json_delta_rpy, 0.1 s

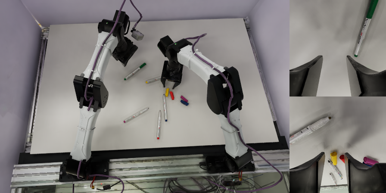R 373 -84 23, -1 0 -100, -26 -97 0, 36. L 492 140 69, 17 -17 -97, -70 -71 0, 48. Camera -9 60 884, 36 -2 -93, -5 -100 1

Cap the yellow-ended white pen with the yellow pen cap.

{"right": {"position": {"x": -7.6, "y": 1.6, "z": -2.8}, "rotation": {"roll": -0.1, "pitch": 0.3, "yaw": 0.0}}}
